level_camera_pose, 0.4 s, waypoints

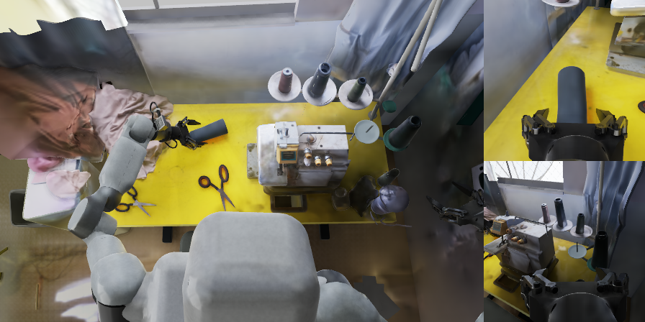R 551 993 253, -38 58 72, 89 1 46, 89. L -154 1331 569, 70 67 26, 35 0 -94, 89. Camera 1363, 0 95 32, 100 0 0
R638748313462558572589501546089 L461833392570567526535500406089

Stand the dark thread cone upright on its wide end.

L463834393570567526535500406083
